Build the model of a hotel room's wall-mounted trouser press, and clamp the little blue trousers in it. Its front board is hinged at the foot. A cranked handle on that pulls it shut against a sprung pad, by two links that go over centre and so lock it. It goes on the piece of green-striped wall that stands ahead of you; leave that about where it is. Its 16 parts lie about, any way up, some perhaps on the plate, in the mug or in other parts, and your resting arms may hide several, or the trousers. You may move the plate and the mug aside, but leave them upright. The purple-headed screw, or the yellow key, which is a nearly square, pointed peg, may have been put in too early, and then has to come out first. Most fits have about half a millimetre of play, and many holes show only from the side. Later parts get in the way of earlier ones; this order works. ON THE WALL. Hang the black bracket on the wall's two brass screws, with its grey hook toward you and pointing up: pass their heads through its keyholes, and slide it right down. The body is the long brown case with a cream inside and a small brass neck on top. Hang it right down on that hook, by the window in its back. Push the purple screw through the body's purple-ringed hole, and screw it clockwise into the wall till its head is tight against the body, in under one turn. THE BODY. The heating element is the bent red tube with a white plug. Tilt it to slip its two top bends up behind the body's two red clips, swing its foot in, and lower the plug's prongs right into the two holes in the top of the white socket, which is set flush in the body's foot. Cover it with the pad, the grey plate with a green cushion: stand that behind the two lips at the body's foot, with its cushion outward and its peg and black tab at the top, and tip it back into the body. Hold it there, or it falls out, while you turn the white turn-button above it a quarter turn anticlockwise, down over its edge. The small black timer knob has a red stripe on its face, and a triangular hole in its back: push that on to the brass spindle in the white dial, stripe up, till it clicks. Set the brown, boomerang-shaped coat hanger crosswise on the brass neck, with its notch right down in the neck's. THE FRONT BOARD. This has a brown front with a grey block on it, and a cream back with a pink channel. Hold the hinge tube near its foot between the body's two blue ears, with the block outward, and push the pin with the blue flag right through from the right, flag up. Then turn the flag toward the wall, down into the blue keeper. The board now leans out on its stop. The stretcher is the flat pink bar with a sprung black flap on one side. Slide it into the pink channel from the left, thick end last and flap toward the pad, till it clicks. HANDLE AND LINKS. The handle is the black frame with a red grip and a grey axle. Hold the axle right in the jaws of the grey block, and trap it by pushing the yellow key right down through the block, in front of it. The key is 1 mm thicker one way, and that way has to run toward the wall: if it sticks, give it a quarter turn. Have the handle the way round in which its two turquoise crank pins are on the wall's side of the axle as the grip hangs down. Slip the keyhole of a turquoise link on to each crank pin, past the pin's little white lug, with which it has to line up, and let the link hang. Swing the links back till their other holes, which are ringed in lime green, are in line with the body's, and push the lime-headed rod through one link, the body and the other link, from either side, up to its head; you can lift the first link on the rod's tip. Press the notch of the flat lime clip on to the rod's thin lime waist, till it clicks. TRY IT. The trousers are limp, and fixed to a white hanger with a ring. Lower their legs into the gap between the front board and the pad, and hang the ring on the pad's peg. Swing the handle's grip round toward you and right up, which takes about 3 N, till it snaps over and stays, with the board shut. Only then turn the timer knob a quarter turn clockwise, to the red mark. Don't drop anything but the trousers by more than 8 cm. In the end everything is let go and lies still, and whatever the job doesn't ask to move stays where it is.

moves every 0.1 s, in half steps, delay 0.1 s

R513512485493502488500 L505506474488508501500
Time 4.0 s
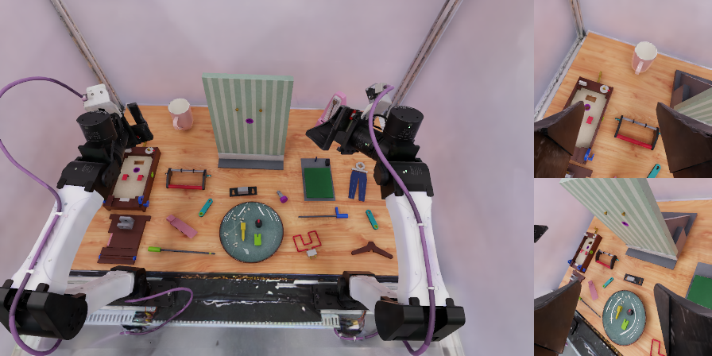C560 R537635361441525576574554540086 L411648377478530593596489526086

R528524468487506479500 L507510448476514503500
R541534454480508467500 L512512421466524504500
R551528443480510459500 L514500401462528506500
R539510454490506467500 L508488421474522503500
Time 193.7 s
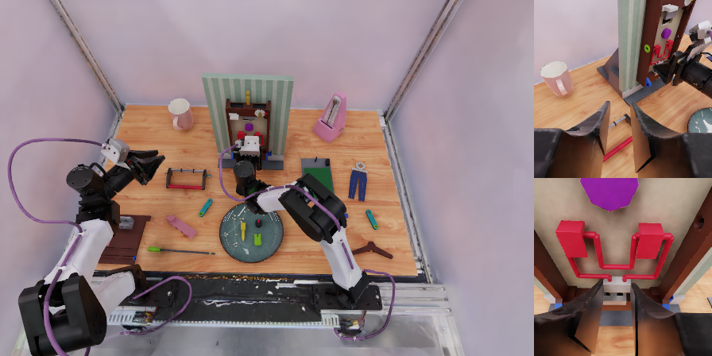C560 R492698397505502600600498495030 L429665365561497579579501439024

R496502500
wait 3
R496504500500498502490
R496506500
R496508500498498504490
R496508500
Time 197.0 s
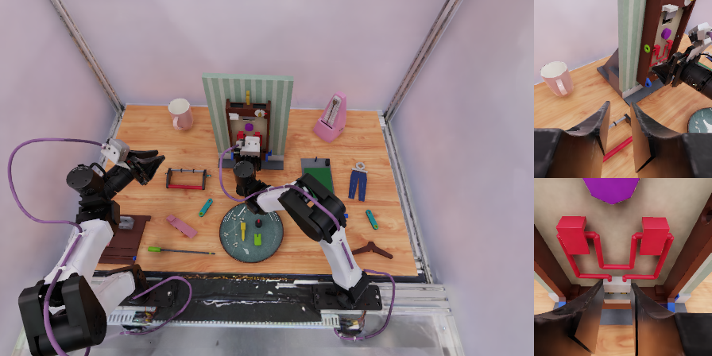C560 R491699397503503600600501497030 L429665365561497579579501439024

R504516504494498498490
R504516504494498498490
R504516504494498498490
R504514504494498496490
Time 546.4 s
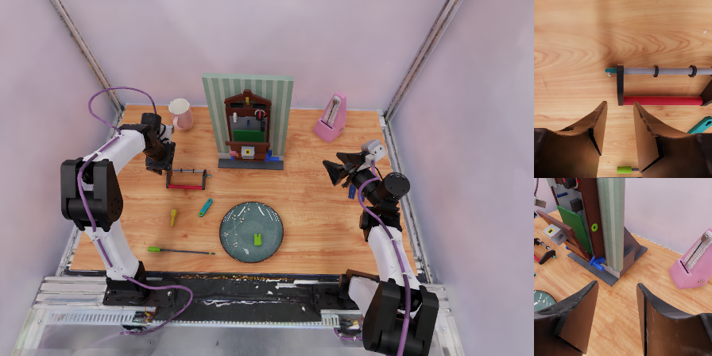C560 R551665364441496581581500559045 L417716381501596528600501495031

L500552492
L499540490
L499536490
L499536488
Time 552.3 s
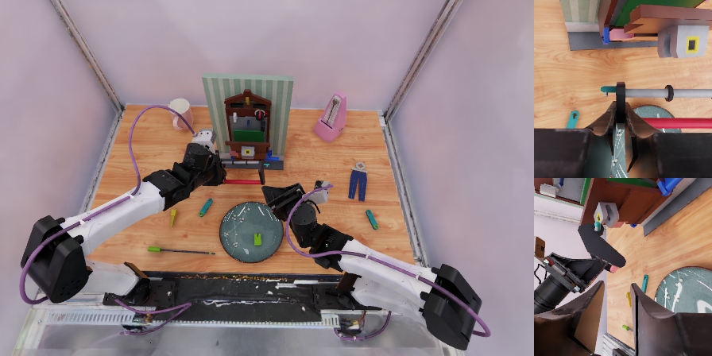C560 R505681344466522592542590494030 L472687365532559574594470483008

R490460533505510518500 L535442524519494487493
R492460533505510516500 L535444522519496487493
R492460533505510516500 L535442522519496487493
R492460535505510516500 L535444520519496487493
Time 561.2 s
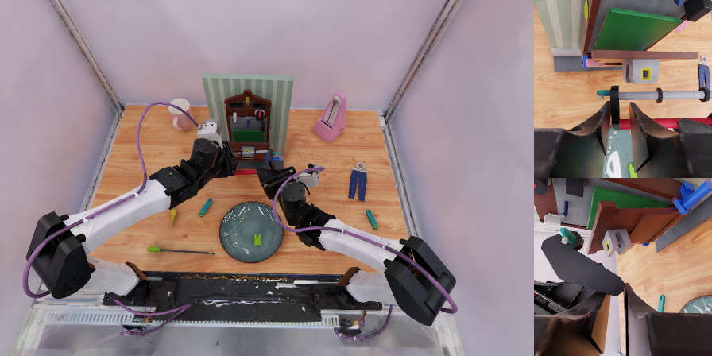C560 R500678359470519593534594492013 L480677369534548581592465483022

R498494502 L496510498
L498506500
L498504500
hold
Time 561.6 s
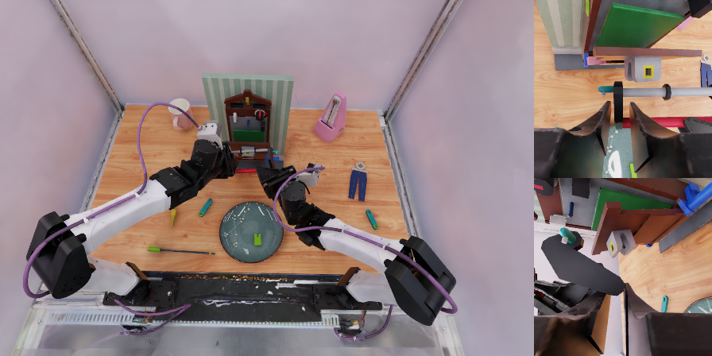C560 R500677359469518594533594493013 L480678368533549581592465483022

R500504500
hold
R500504500
R500504498
R498504498
R498504498
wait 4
R488528499502498502490
R474554497504498504490
R465580488503492514490
R466602470499484522490
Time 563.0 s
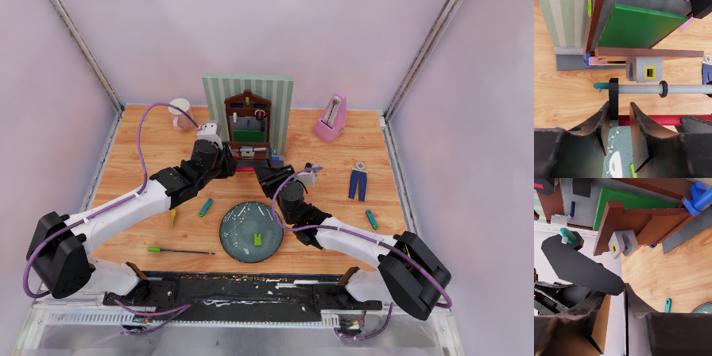C560 R498678361469514594531595496013 L478679369531549581593467485023

R478592465495484520490 L512494499500504494500
R486584469491478525490 L520482501503506490500
R485574475490470529490 L524476503505506488500
R489576491486470535490 L524476503505506488500
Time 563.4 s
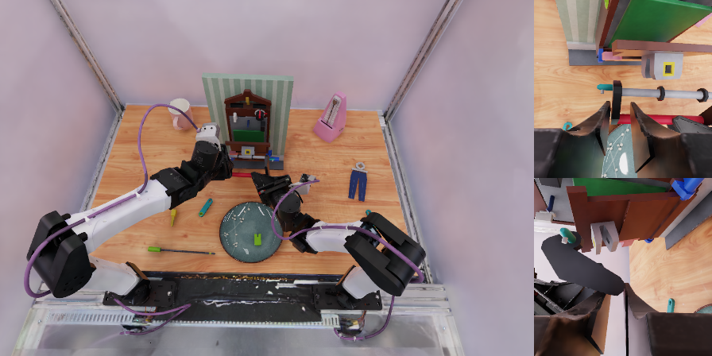C560 R496687361466508594517599498013 L476682368527553581595471487023

R494578504484474539490 L524476503505506488500
R494562496485478525490 L515466483503506488500
R491546482489482513490 L506460462501506490500
R488532473490484501490 L495454442502504494500
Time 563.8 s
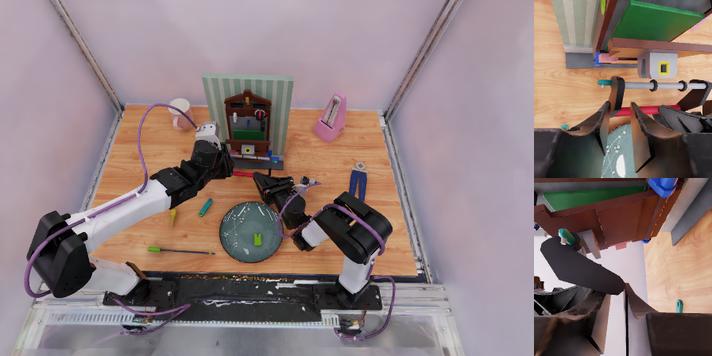C560 R497694365460503592498600496013 L477680369529551581594469486024

R488528473492486496490 L486448427502504494500
R491538474490488493490 L471462414492504500500
R495542476489490491490 L447488411482500509500
R499536480489494491490 L406530425465494526500
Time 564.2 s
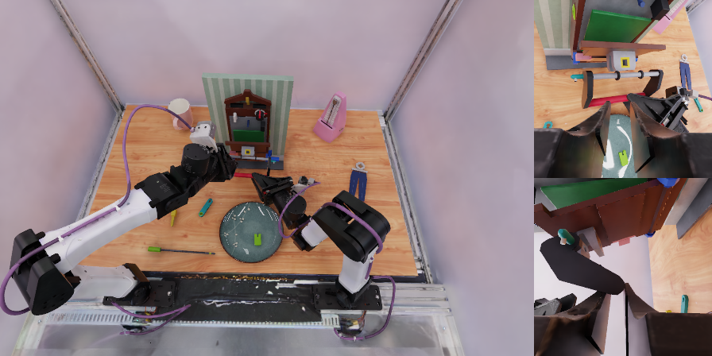C560 R495694364456502590495600496013 L480667359540542581589459477023

R501526486494496494490 L386552432454492535500
R502510494 L395556448456492537500
L389558458452492537500
R502494502 L390562460448496539500
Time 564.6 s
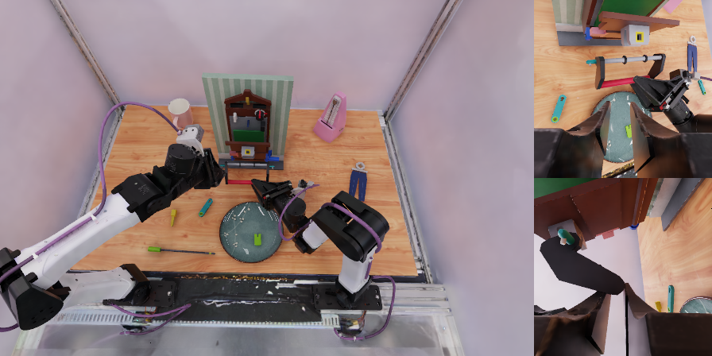C560 R495699361453508588499600491013 L471668352539555574590461482023

R502492502 L384568465442498539500
R502492502 L384576469438500544500
R502492502 L392590466432506544500
R502492502 L392594462430508544500
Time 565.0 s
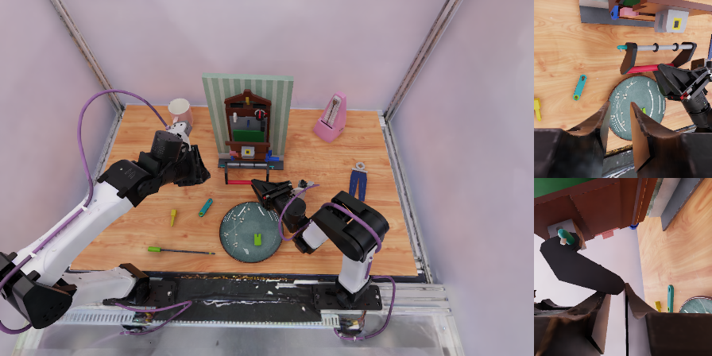C560 R495699361453507588499600491013 L460671352532571562593466491023

R500494502 L394592460430510542516
R500496502 L393584458432510540516
L395582458432510540512
L395582456430512538500
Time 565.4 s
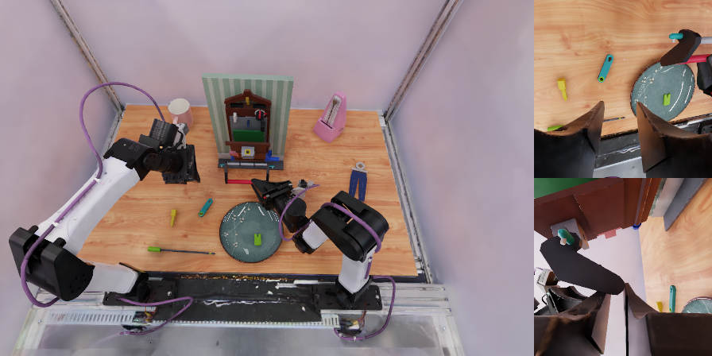C560 R495698361453506588498600492013 L449682354524588541597475496039

L395584452430512538500
L397584450432512536500
L415564447444510531500
L423562444450510529500
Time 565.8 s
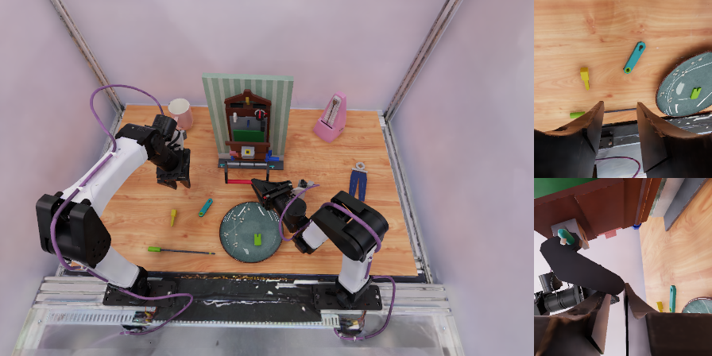C560 R495698361453506588498600492013 L439694355515597517599485499039

L429556446455510527500
L429558450457508524500
L427558450457506524500
L437542448463506522500
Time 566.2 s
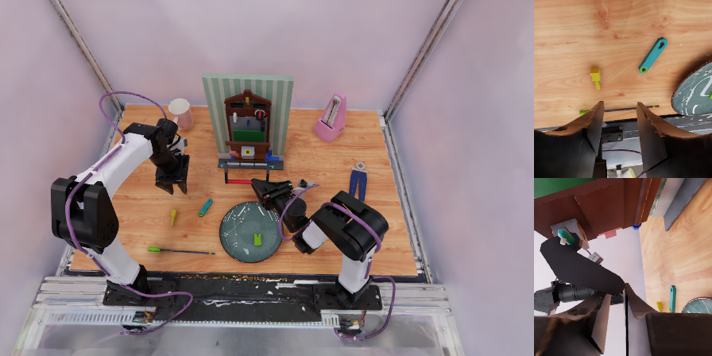C560 R495698361453506588498600492013 L435703354511599505599489498039

L445536445467506522500
L449532445471506522500
L451536445471504522500
L451536445471504520500
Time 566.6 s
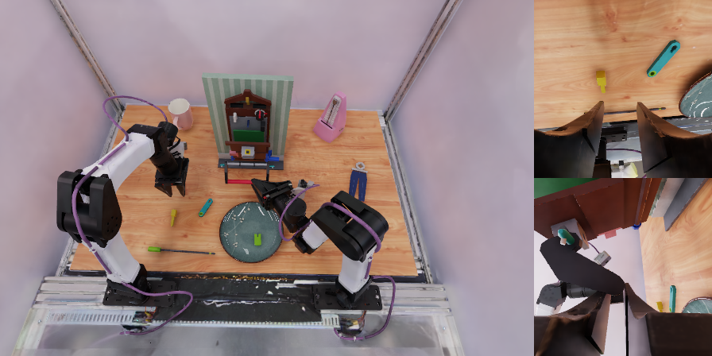C560 R495698361453506588498600492013 L433707354510600501599490497039

L451534445471504520500
L451530445471504520500
L451528445471504520500
L449530445471504520500
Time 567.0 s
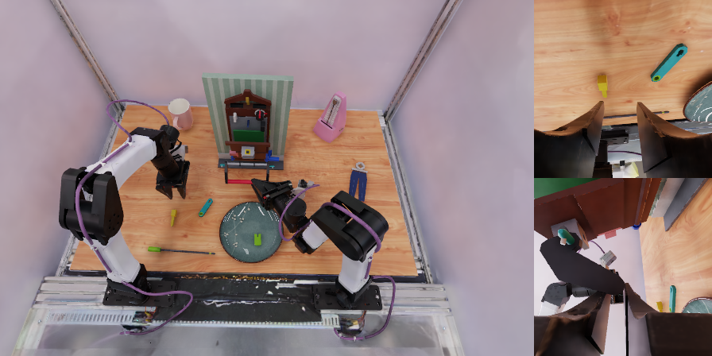C560 R495698361453506588498600492013 L433711354509600499600491497039

L451524445471502520500
L451518445473502520500
L453512445473502520500
L455508442473504518500
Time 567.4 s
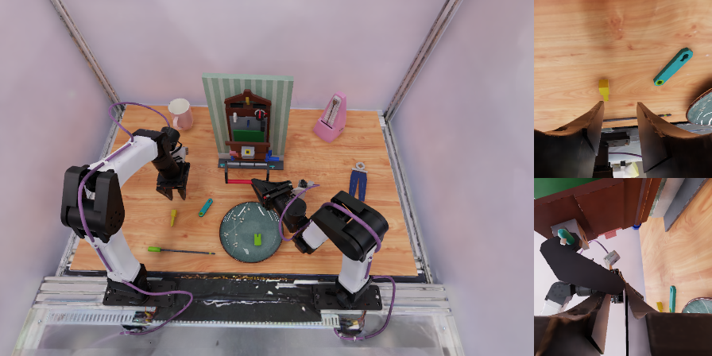C560 R495698361453506588498600492013 L432713354508600498600492497039

L455508442473504518500
L455508442473504518500
L459506446475502517500
L469502450477502513500
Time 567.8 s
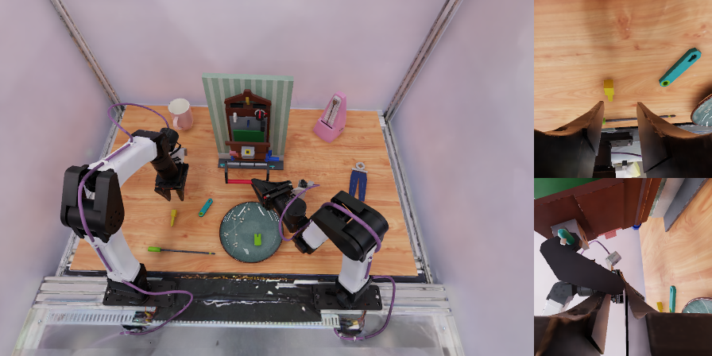C560 R495698361453506588498600492013 L430714353506600497600494496039

L482496459480502509500
L490494469486502505500
L495494476490500503500
L499496486494500500500
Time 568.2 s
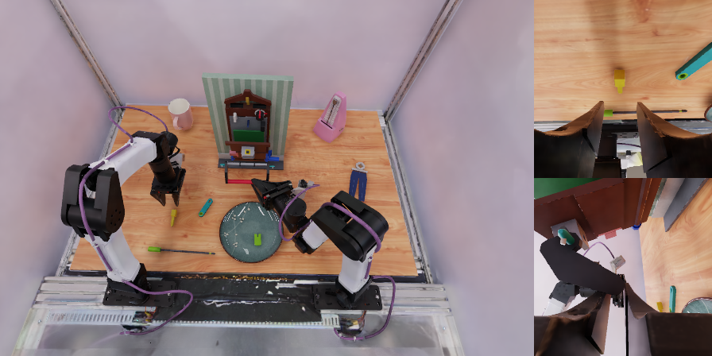C560 R495698361453506588498600492013 L427714349501599489600499495039

L502498492
hold
hold
L502500504
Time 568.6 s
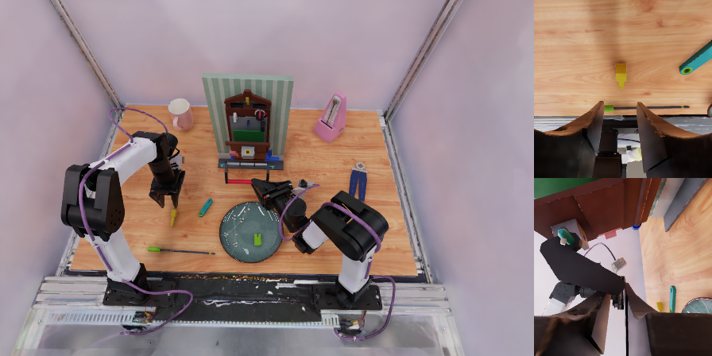C560 R495698361453506588498600492013 L426714347500599487600500495039

L502500504
L502498504
L502498504
L502498504
L502500504
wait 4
L500520504
L500538502500498500500
L500550502
L500552502
L500548504
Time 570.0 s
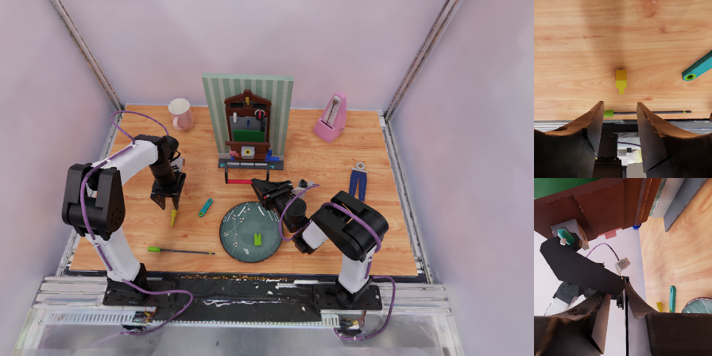C560 R495698361453506588498600492013 L426718347500599487600500495039

L500540506
L500526506
L500524504
L500522502
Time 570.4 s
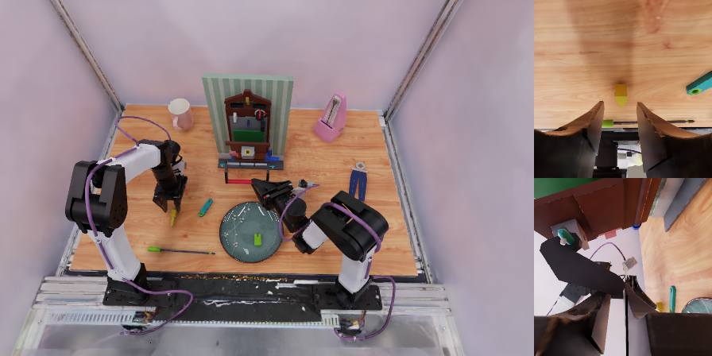C560 R495698361453506588498600492013 L426723347500599487600500495039

L500526498
L500528498
L500526498
L500520498
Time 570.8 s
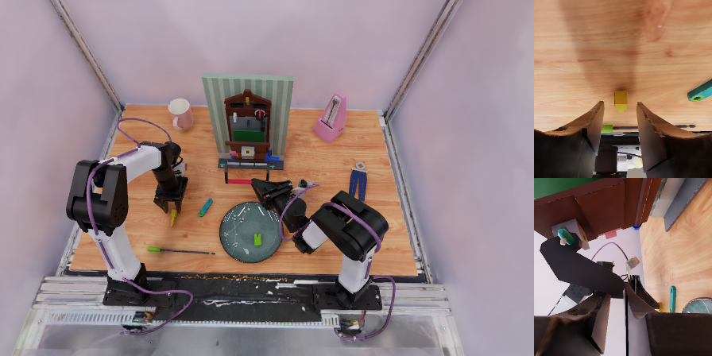C560 R495698361453506588498600492013 L426725347500599487600499495039

L500514500
L500510498
L500508498
L500508496
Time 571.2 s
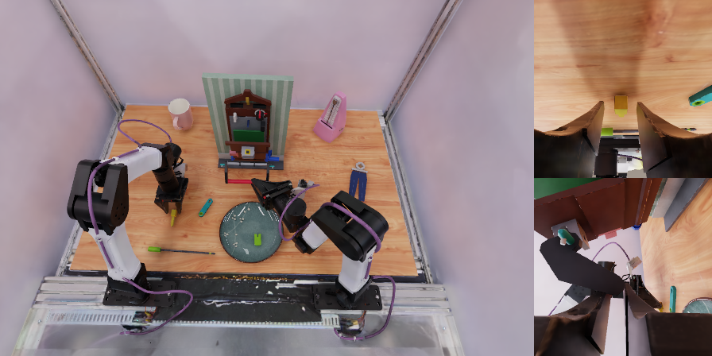C560 R495698361453506588498600492013 L426727348500599488600499495039

L500508496
L500508496
L500506498
hold
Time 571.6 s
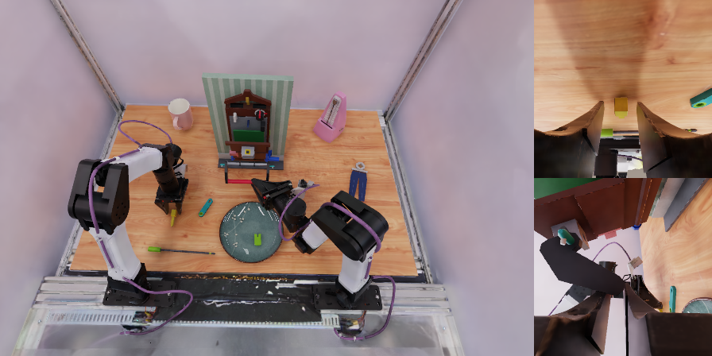C560 R495698361453506588498600492013 L426727347500599487600500495039

hold
hold
hold
L502498500500498500461
L502498500500498500461
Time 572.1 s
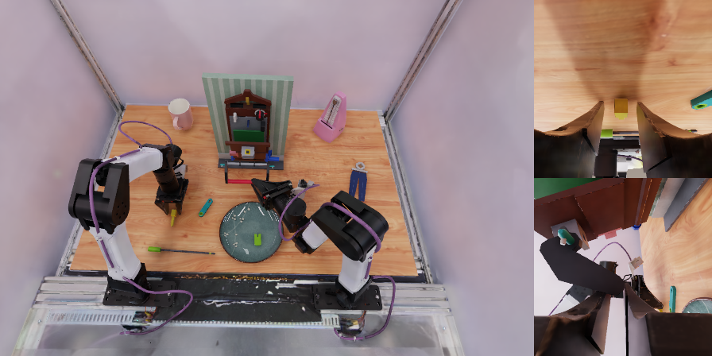C560 R495698361453506588498600492013 L426728347500599487600500496033

L502498500500498500474
L500498500500500500486
L500498500500500500486
L500498500500500500486
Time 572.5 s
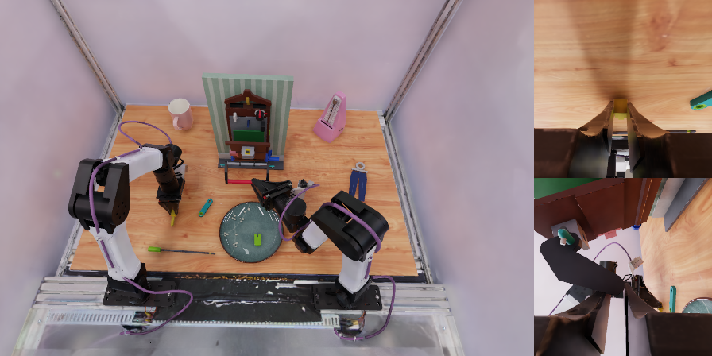C560 R495698361453506588498600492013 L426728347500599487600500497015

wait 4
L500478500
L500456500
L500436500
L500418504
L502406506506500500490
L500398502506500500490
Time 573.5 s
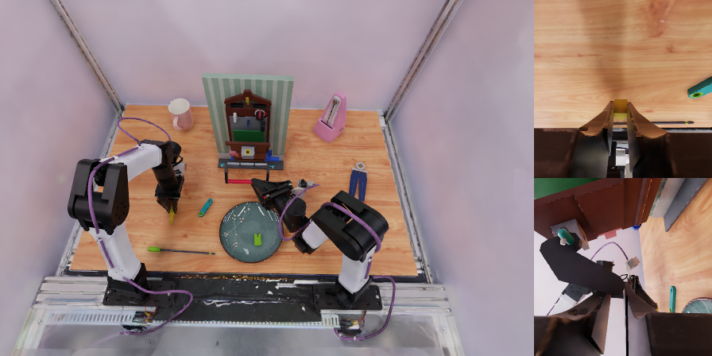C560 R495698361453506588498600492013 L426723347499599484600500497015

L508392502510500499490
L516390501512502499490
L534376506526502499490
L549364513536502500490
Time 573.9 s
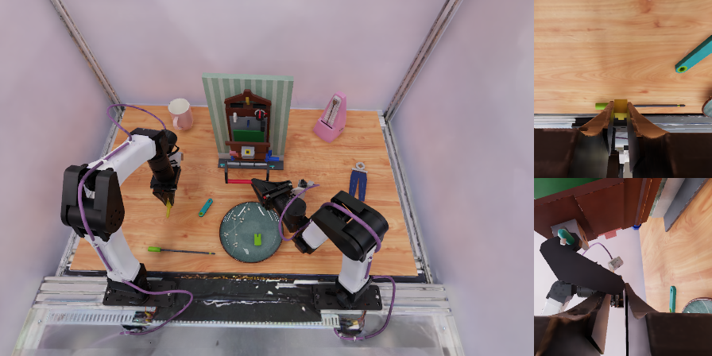C560 R495698361453506588498600492013 L427710349500599489600500498015

L565362520548502499490
L571368524554500499490
L568386528556498499490
L566398532558496501490
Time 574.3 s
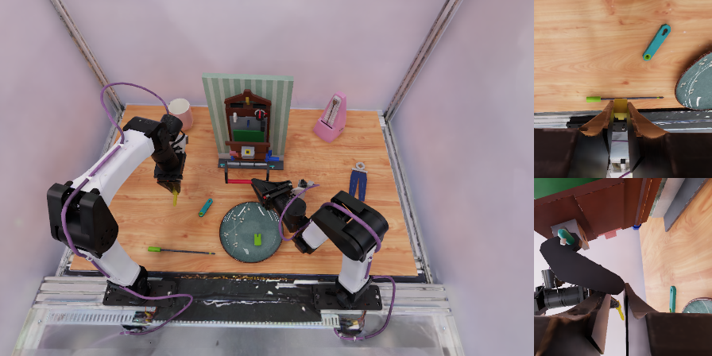C560 R495698361453506588498600492013 L437692352503600509600498495015

L566404538560494501490
L569404546564494498490
L569400554570492496490
L570398560572492496490
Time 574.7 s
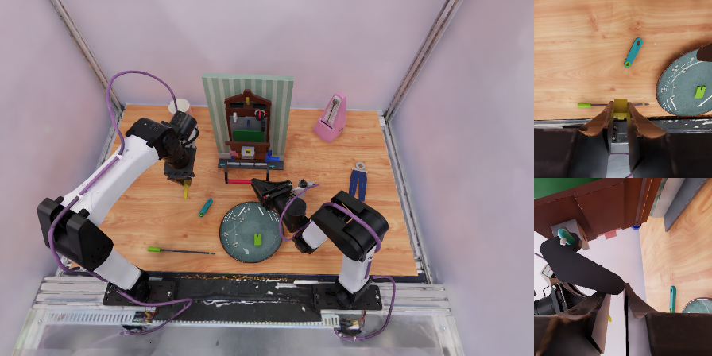C560 R495698361453506588498600492013 L447682353502596530600500493015

L570396562574492494490
L572394564576492492490
L572394564578492492490
L572390562580490489490
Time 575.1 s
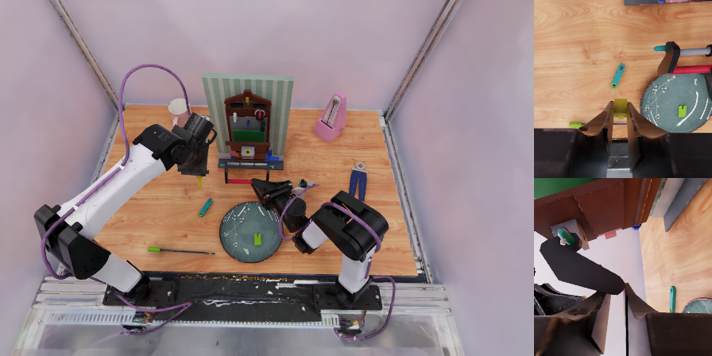C560 R495698361453506588498600492013 L458674358502585553600503492014

L572390562580490489490
L570392560579490487490
L567396558577490488490
L565402554575490488490
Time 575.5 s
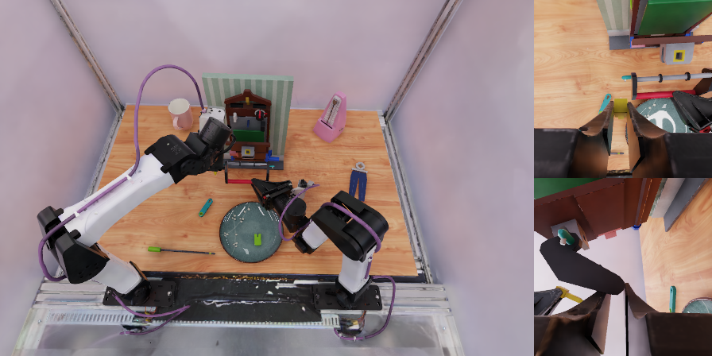C560 R495698361453506588498600492013 L470666363503567575600503492014

L567402552575490488490
L569404550578492490490
L569418548576492490490
L565430546572492490490
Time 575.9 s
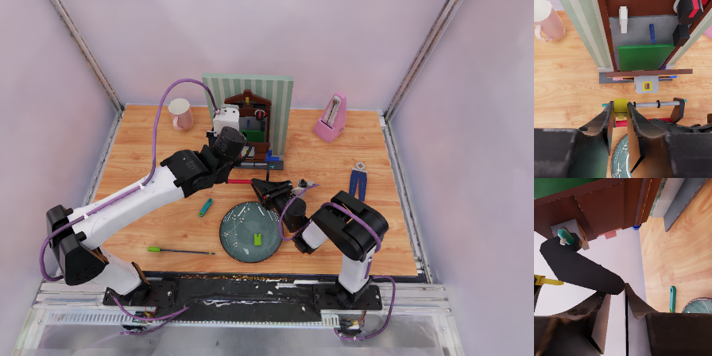C560 R495698361453506588498600492013 L480659369505543590600503493015

L550442539557490489490
L538458532547490489490
L527468522537492488490
L521476513533494488490
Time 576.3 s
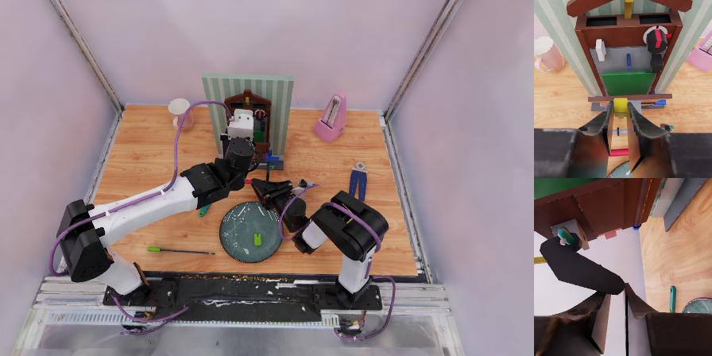C560 R495698361453506588498600492013 L487658374505522597600504494015

L521480509527496490490
L520482507524496491490
L520482505522496491490
L514486501518496491490
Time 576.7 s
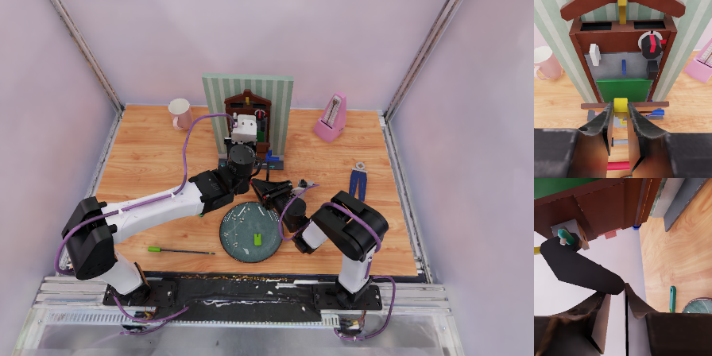C560 R495698361453506588498600492013 L489659376504513599600503495015

L510492497514498493490
L508492498512498493490
L506488496510498493490
L506486498508498494490
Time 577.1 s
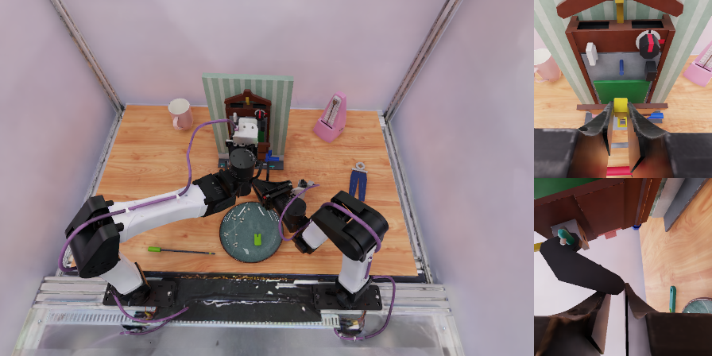C560 R495698361453506588498600492013 L490660376504510599600502496015

L506486496508498496490
L506486496508498496490
L506486496508498496490
L506486496506498496490
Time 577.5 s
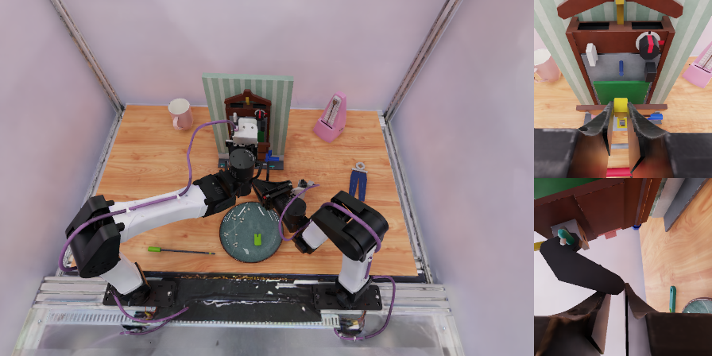C560 R495698361453506588498600492013 L490660376504509600600502496015

L506488496506498496490
L504492498
L502494500
hold
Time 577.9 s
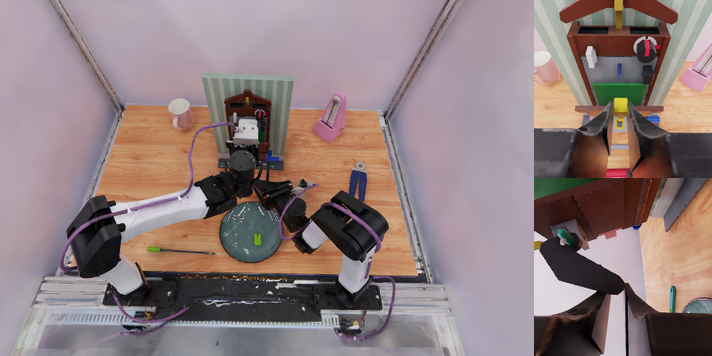C560 R495698361453506588498600492013 L491659376503507600600500497015

hold
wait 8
R500496500
R500494500
R502494506
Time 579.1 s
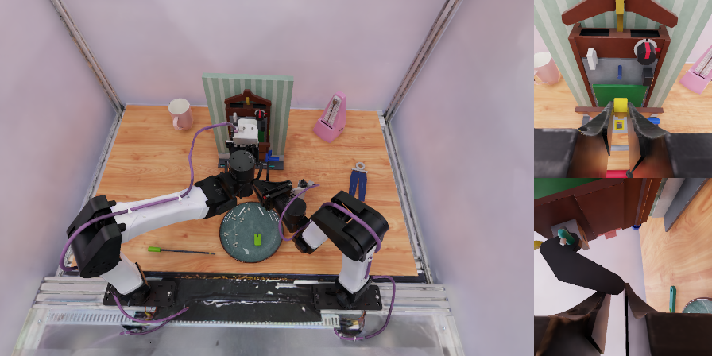C560 R495698361453506588498600492013 L491658376503506600600500497015

R501492512
R501490518
R501488518
R501494512
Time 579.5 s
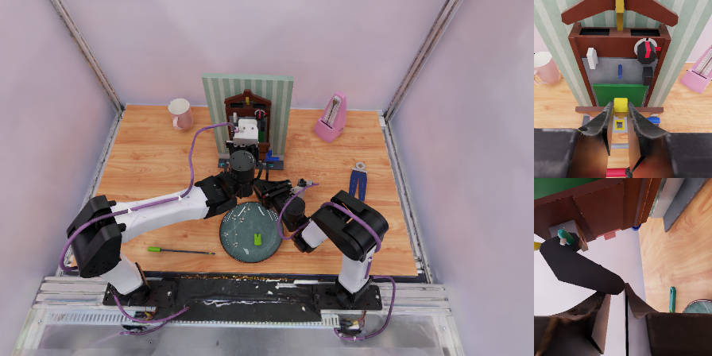C560 R494698362453506588498600492013 L491658376503506600600500497015

R502498508
hold
hold
hold
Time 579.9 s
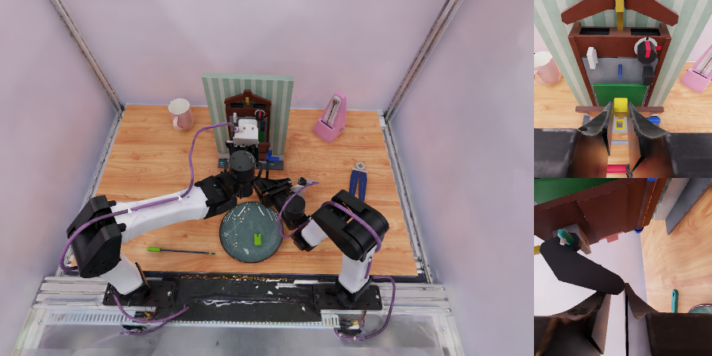C560 R494697363454506588498600492013 L491659376503506600600500497015

hold
hold
hold
hold
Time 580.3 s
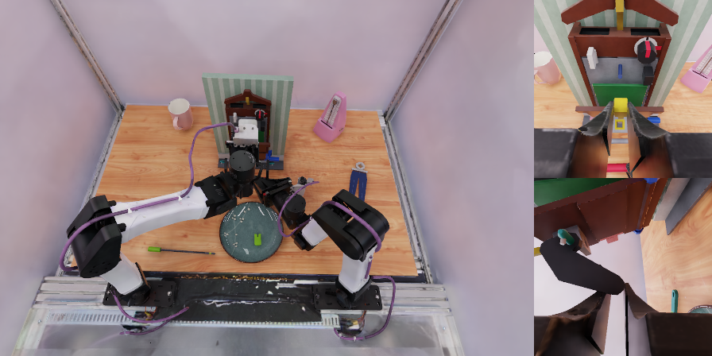C560 R495697364453506588498600492013 L491659376503506600600500497015

hold
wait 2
R502498504500502498490
R503496510
R503494514498502498490
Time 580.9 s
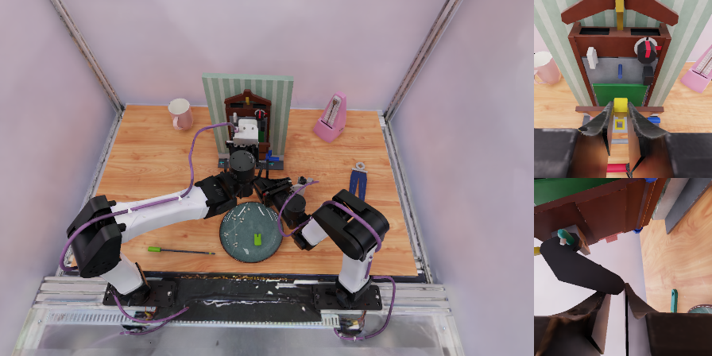C560 R495698364453507588499600492013 L491659376503506600600500497015

R505492516
R503490514
R503486514498500500490
R501484514
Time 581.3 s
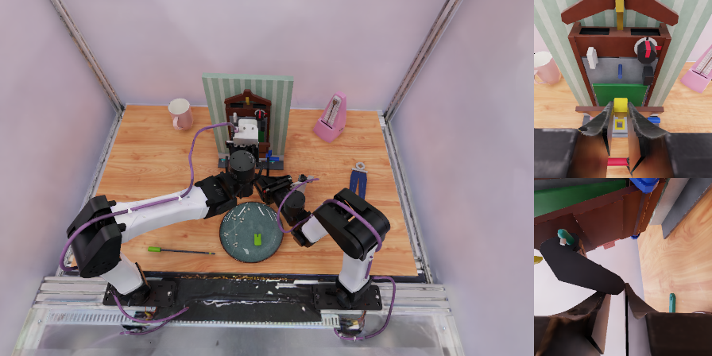C560 R495698366454509588500599490013 L491659376503506600600500497015

R501484514
R503486516
R503486516
R503488518
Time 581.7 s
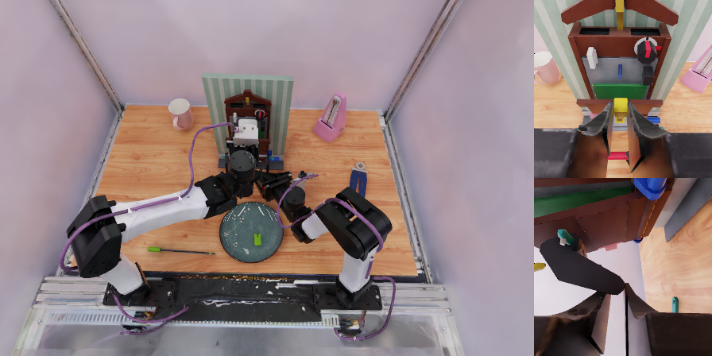C560 R495697369453509588500599490013 L491659376503506600600500497015

R503488520
R503490520
R503490518
R503492516
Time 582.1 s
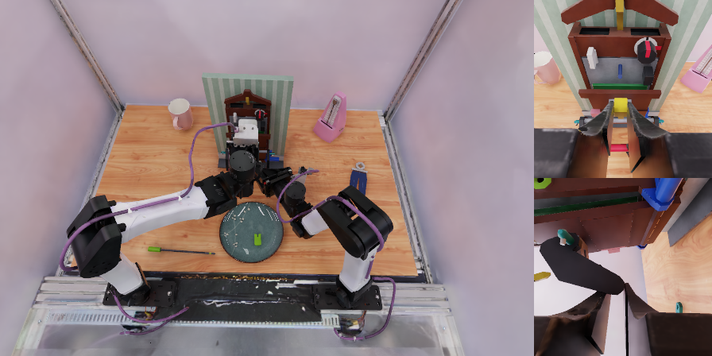C560 R495695372454509588499599490013 L491659376503506600600500497015

R501494514
R501492518
R501494522
R501494520
